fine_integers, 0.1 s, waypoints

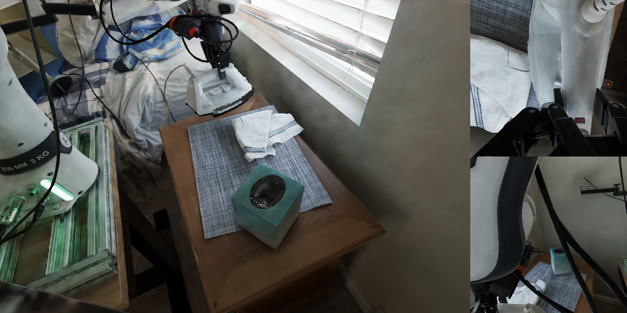R 470 190 176, -1 -5 -100, -16 99 -5, 35. Camera 276 -500 552, 18 66 -73, 91 -40 -13
46951,18957,17614,2512,-31155,767,3476

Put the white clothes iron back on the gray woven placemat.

46221,24541,18099,2561,-31305,384,2
